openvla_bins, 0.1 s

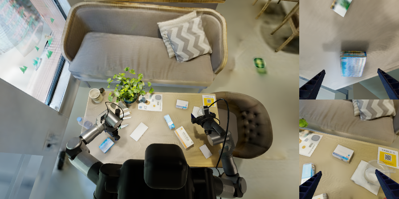R 357 95 1166, -19 -49 85, 97 -24 8, 103. L -305 284 1251, -17 57 81, 78 58 -24, 103. Camera 1355, 0 -38 -92

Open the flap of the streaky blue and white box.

128 128 128 128 128 128 255 128 132 131 125 126 131 255
